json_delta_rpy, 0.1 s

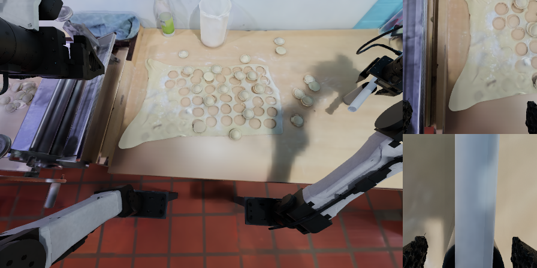R 426 -550 84, 21 -19 -96, -68 -73 0, 69. L 270 270 310, 47 0 -88, 1 -100 1, 94. Camera 54 3 553, 34 4 -94, 5 -100 -3

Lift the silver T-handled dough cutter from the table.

{"right": {"grip": 0.68}}
